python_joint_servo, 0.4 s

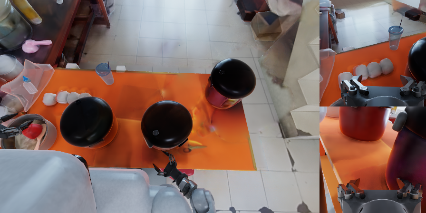R joints 32 -64 -122 129 3 28 -34, 148 -184 58, 58 66 -48, 81 -54 23, 88. L joints 134 -48 -113 -122 -51 35 49, 298 459 267, 76 -29 -59, -37 -93 -2, 89. Camera 107 -175 931, 38 -1 -92, 3 -100 2
right.servo_j([0.567, -1.124, -2.129, 2.252, 0.050, 0.484, -0.599])
right.gripper.move(0.088)
left.servo_j([2.343, -0.838, -1.980, -2.133, -0.894, 0.608, 0.854])
left.gripper.move(0.089)

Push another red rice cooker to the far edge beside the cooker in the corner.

right.servo_j([0.601, -1.100, -2.096, 2.252, 0.101, 0.453, -0.621])
right.gripper.move(0.089)
